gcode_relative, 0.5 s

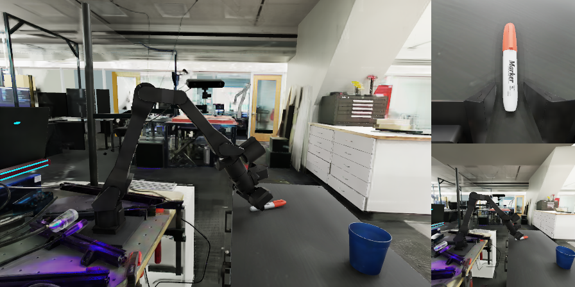R 422 151 17, 50 24 -83, 43 -90 0, 39. Camera 322 -539 333, -6 98 -16, 100 7 2

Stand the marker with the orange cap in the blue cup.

G91 G1 X0.8 Y-0.9 Z-1.5 A-0.2 B0.1 C-0.1 S0.0
